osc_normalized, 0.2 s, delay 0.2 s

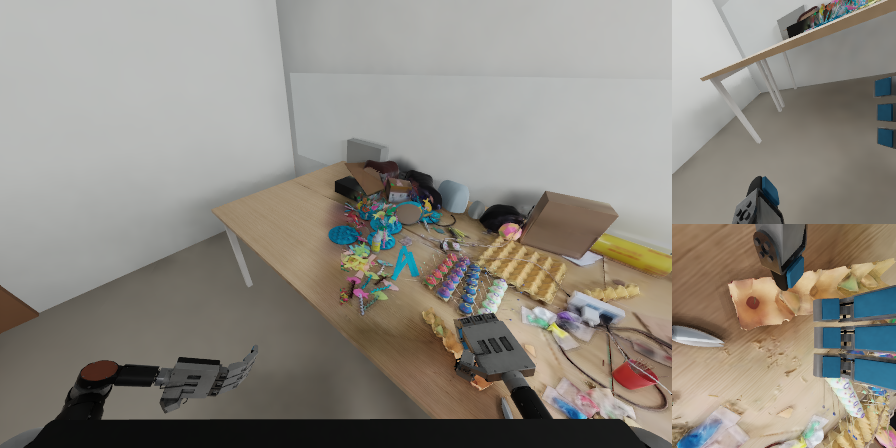R 407 -380 54, 0 -25 -97, -84 52 -13, 27, tips -99 -66 136, -94 -104 131, -70 -122 128, -44 -137 125. L 457 433 -92, 88 28 -37, 28 -96 -5, 144, tips -104 36 147, -157 205 127, -127 221 126, -95 235 127. Base. Camera 123 1 729, 81 0 -58, 0 -100 0

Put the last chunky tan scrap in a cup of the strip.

[0.005, -0.004, 0.081, -0.008, -0.002, 0.004, 0.57, 0.000, 0.000, 0.000, 0.000, 0.000, 0.000, 0.000, 0.000, 0.000, 0.000, 0.000, 0.000, 0.000, 0.000, 0.000, 0.000, 0.000, 0.000, -0.99, 0.000, 0.000, 0.000, 0.000, 0.000, 0.000, 0.000, 0.000, 0.000, 0.000, 0.000, 0.000, 0.000, 0.000, 0.000]
